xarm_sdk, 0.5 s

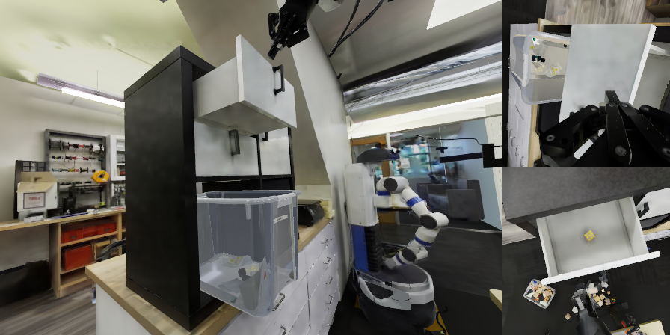R 579 88 719, 66 5 -75, 74 16 66, 0. Camera 382 513 379, 56 -82 7, -82 -57 -6
arm.set_servo_cartesian([579.0, 87.9, 718.8, 138.7, 3.9, 98.7])
arm.set_gripper_position(3)

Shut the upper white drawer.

arm.set_servo_cartesian([622.7, 83.6, 693.5, 139.6, 8.7, 101.3])
arm.set_gripper_position(0)
